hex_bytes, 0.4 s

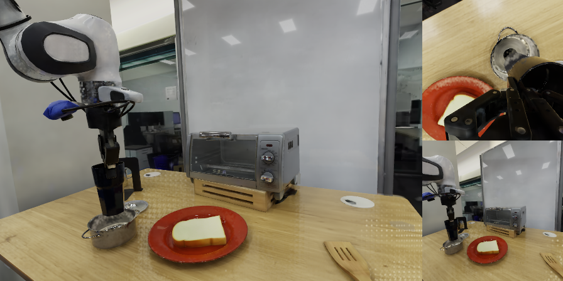R -257 135 504, -6 100 7, -57 -9 82, 5. Camera 326, -1 14 99, 100 6 0

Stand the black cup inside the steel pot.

7FB7FF80080380380BFFF
